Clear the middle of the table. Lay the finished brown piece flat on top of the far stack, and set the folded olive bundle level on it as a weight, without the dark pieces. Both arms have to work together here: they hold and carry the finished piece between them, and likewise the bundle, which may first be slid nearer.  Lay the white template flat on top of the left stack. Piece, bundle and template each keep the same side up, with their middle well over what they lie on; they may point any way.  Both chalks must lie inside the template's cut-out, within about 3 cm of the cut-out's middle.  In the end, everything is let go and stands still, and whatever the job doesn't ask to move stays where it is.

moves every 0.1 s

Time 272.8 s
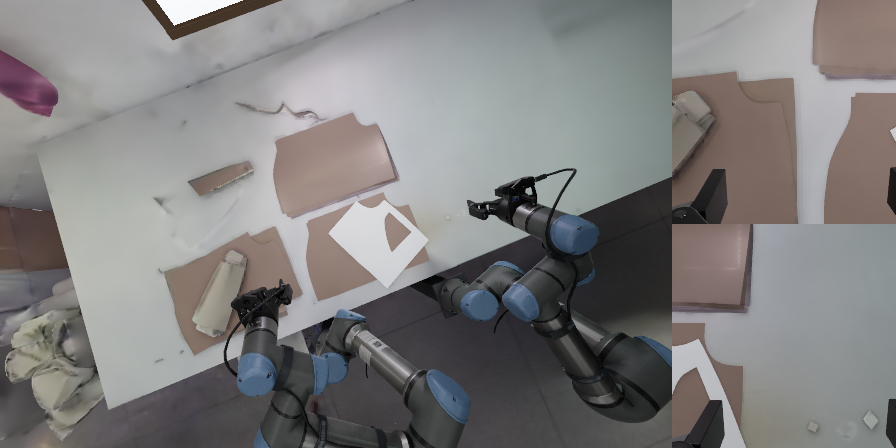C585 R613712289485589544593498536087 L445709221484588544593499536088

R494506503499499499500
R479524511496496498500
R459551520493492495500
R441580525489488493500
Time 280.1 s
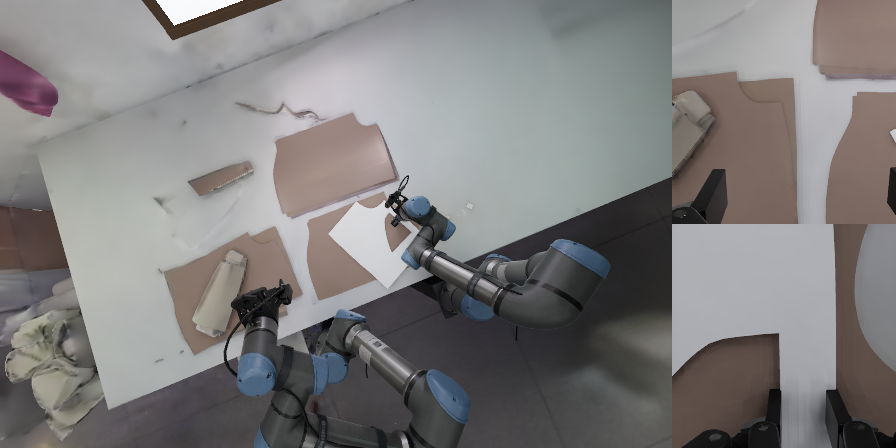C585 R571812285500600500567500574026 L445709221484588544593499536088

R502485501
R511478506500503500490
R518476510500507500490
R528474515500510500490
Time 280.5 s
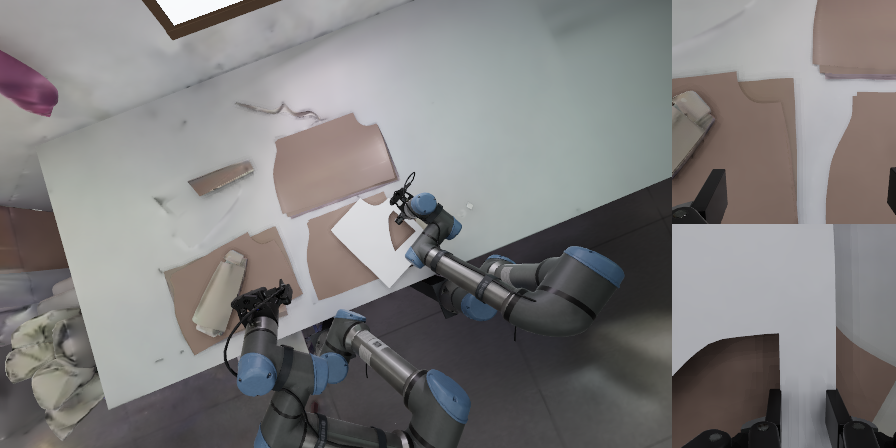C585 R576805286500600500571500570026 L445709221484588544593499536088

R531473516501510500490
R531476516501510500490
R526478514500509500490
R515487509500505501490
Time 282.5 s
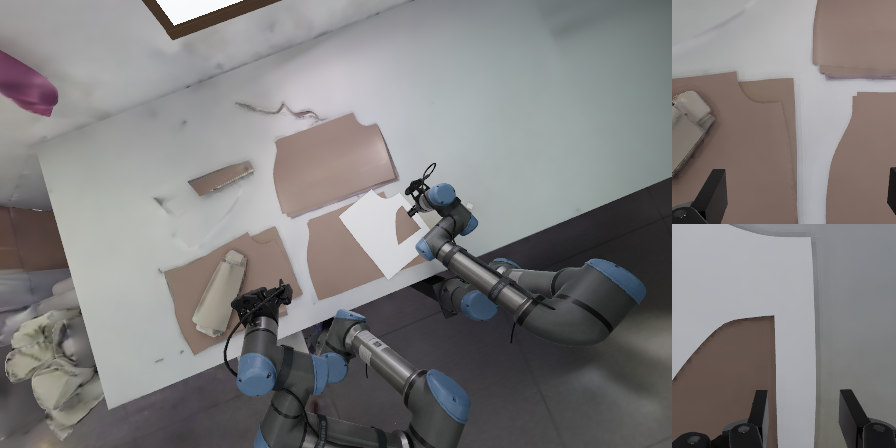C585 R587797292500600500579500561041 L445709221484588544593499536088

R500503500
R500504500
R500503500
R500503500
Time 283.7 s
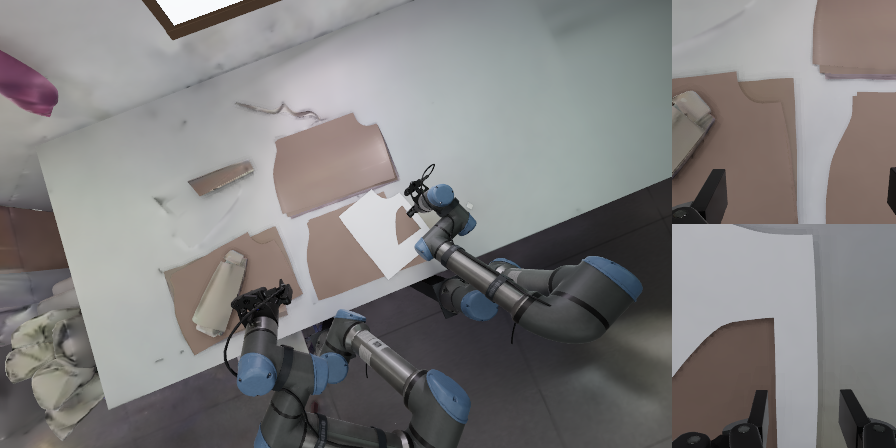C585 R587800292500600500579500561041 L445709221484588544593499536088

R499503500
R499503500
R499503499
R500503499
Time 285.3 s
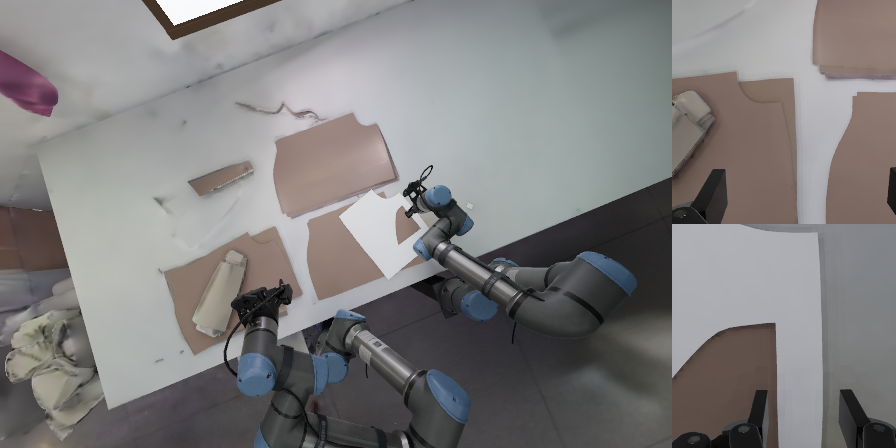C585 R586804292500600500579500561041 L445709221484588544593499536088

R500503499
R500503499
R499503500
R499503500
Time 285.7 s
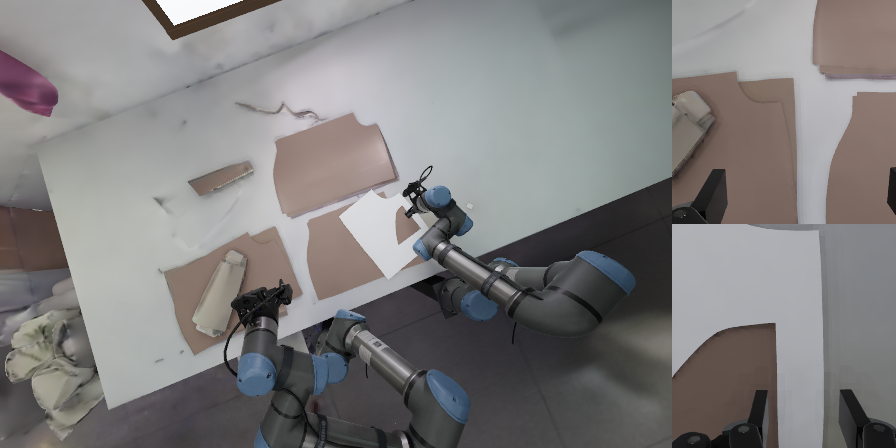C585 R586805292500600500579500561041 L445709221484588544593499536088

R499503500
R499503500
R500503499
R500503499
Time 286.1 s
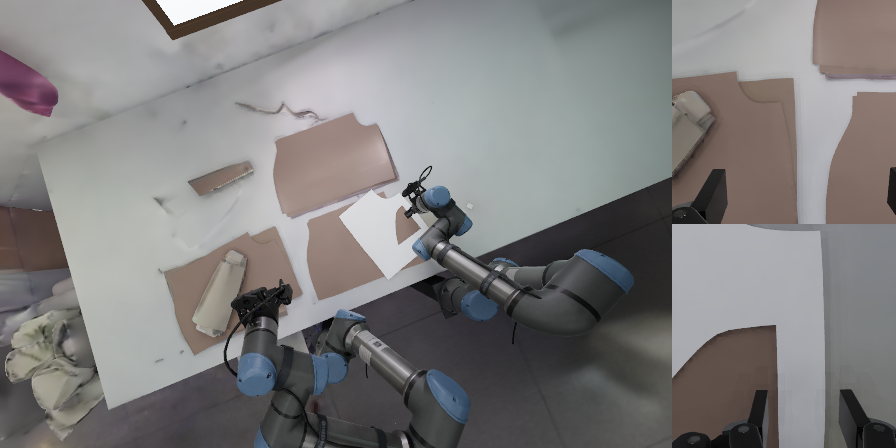C585 R586806292500600500579500561041 L445709221484588544593499536088

R500503499
R499503500
R499503500
R500503500
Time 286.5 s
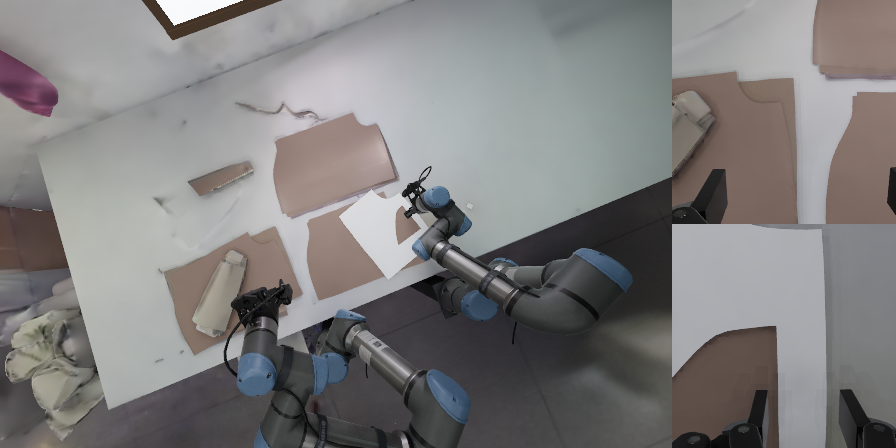C585 R586807292500600500579500561041 L445709221484588544593499536088

R500503500
R500503500
R500503500
R500503499
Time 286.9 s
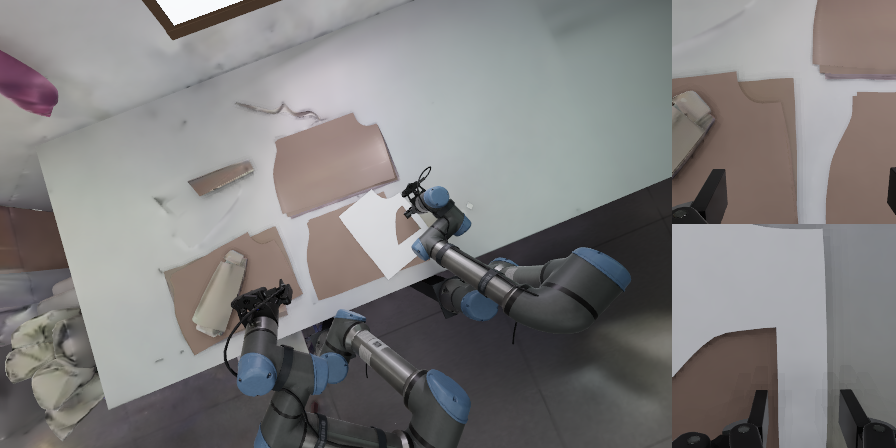C585 R586808292500600500579500561041 L445709221484588544593499536088

R500504499
R500504500
R500503500
R500502500
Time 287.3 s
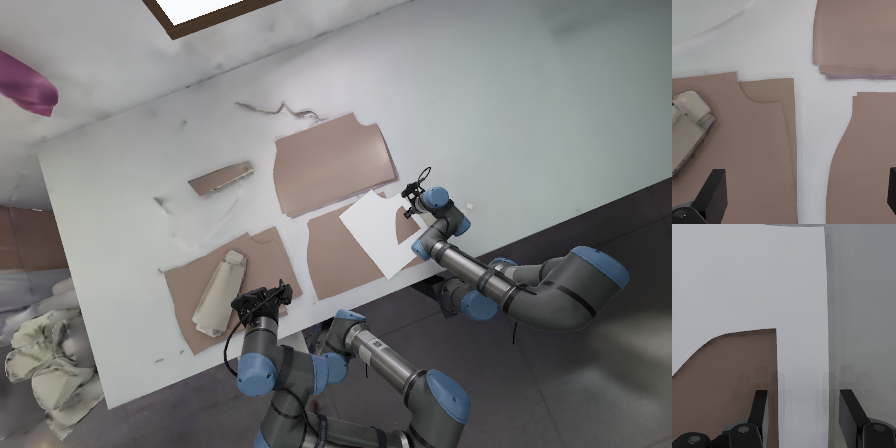C585 R586809292500600500579500561041 L445709221484588544593499536088

R500503500
R500503500
R500504500
R500503500
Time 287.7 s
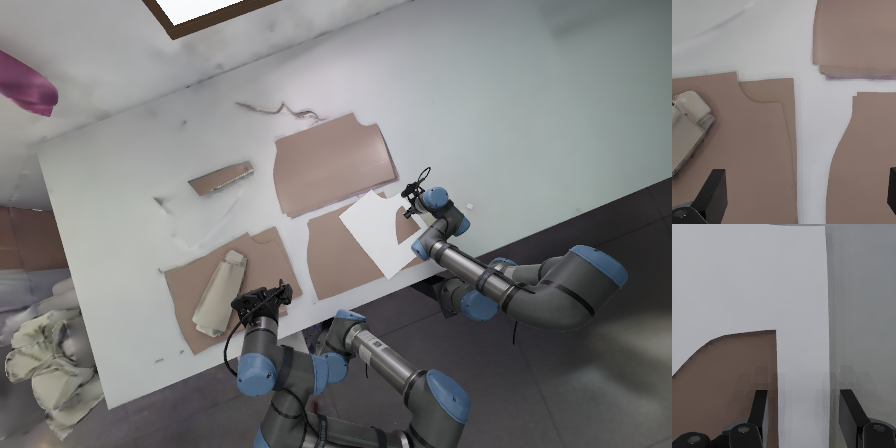C585 R586810292500600500579500561041 L445709221484588544593499536088

R500504500
R500502500
R500503500
R500503500
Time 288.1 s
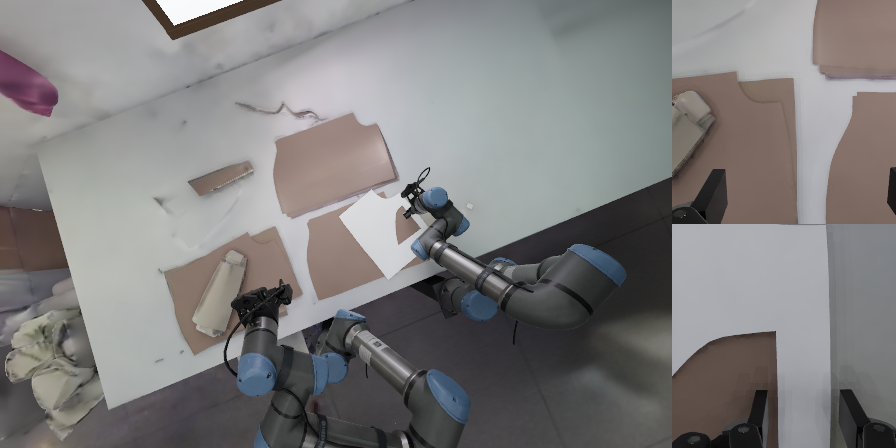C585 R586810292500600500579500561041 L445709221484588544593499536088

R500503500
R500503499
R500503499
R500504500
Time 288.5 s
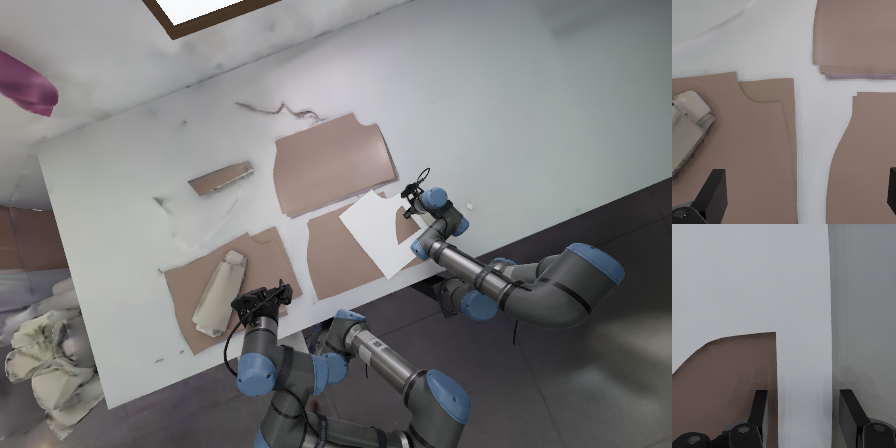C585 R586811291500600500579500561041 L445709221484588544593499536088

R500503500
R500502500
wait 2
R500501500
hold
R500501500
hold
R500501500
hold
R500502500
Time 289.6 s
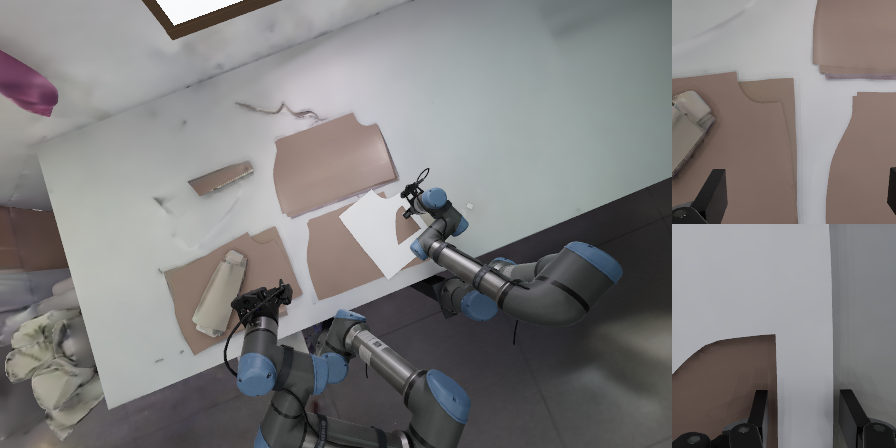C585 R586812292500600499579500561041 L445709221484588544593499536088

hold
R500500500
R500500500
R500499500
hold
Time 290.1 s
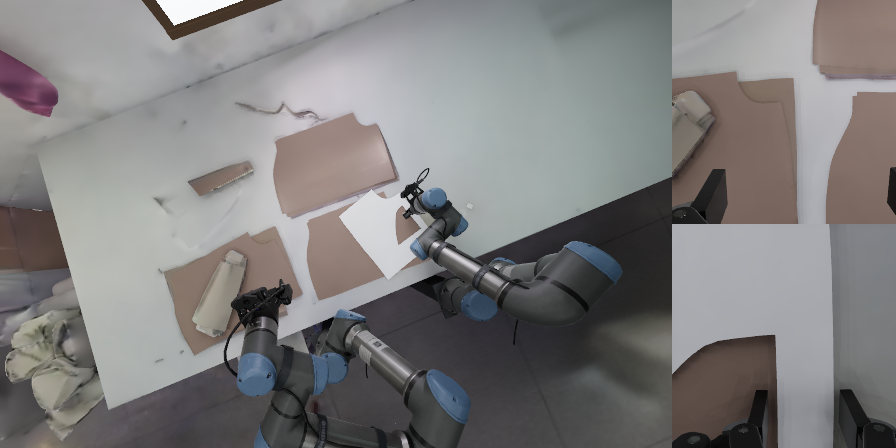C585 R586813292500600499579500561041 L445709221484588544593499536088

R500499500500500500460
R500499500500500500460
R500499500500500500461
R500500499500500500475
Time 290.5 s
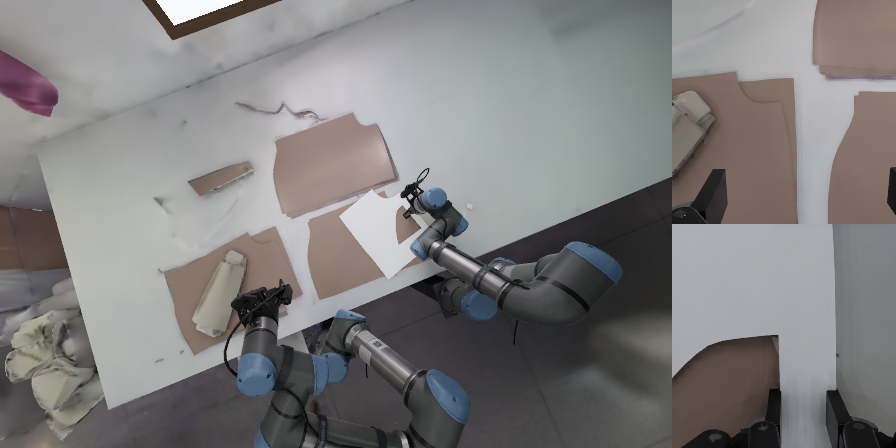C585 R586812292500600500579500561026 L445709221484588544593499536088

R500500500500500500475
R500500500500500500475
R500498500
R500496500
R500491500
R499487501
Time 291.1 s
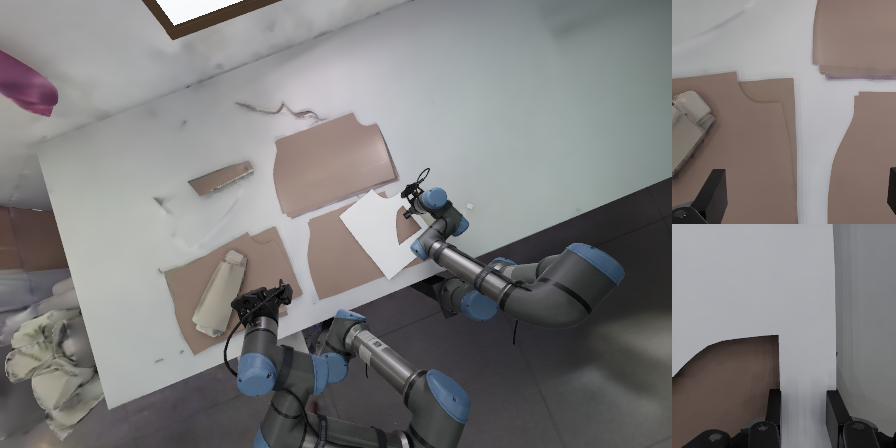C585 R586811291500600499579500561026 L445709221484588544593499536088

R499484501
R499484501
R500486501
R499489501
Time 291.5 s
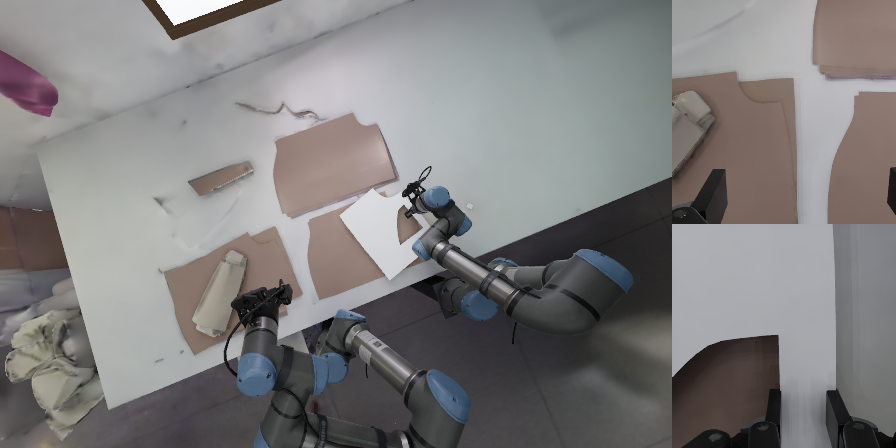C585 R586806291500600499579500561026 L445709221484588544593499536088

R499494501
R499497501
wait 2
R500499501500501500490
R502499502500504500490
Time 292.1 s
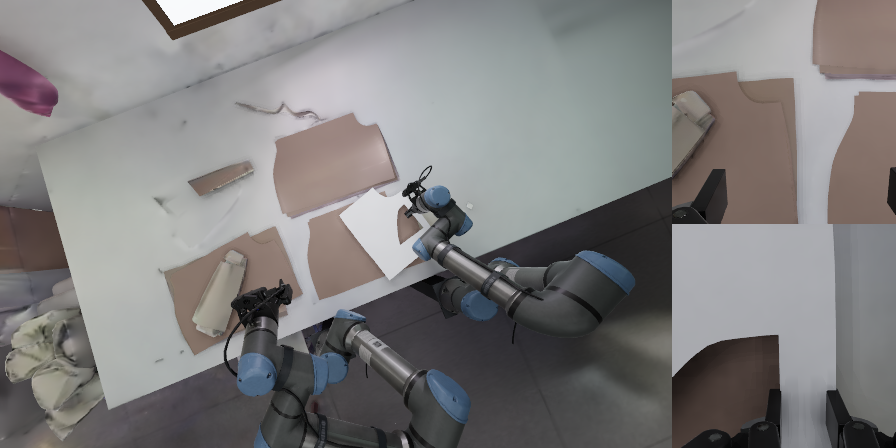C585 R586804292500600500579500561026 L445709221484588544593499536088

R505500503500509500490
R508501505500513500490
R510501507500518500490
R512502509500521500490
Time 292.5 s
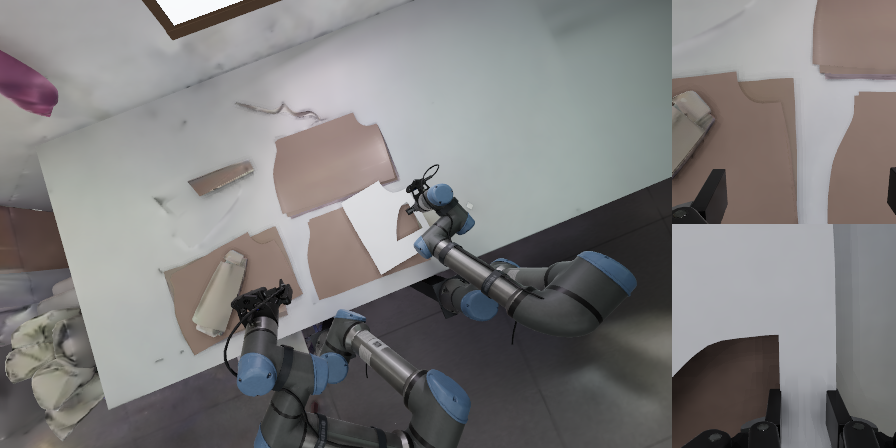C585 R589805294500600500589500546026 L445709221484588544593499536088

R514502511500525500490
R516503512500528500490
R518502513500531500490
R519503513500533500490
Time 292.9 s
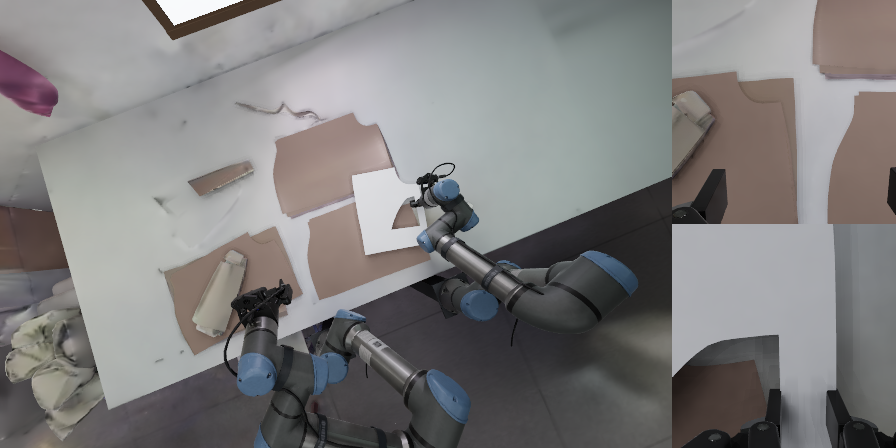C585 R595805298500600500599500511026 L445709221484588544593499536088

R520503514500535500490
R522503514500537500490
R523503514500538500490
R524503513500538500490
